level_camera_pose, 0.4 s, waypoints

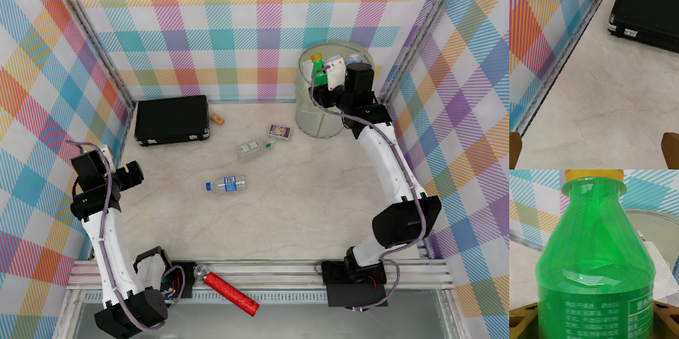R 200 607 639, -25 41 88, 93 -17 34, 58. L -417 717 393, -30 70 64, 91 0 42, 92. Camera 970, -1 87 50, 100 2 0
R550652410475541588593483534058 L396679348470570564591500542092

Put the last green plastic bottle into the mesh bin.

R563633429490524597598486513036
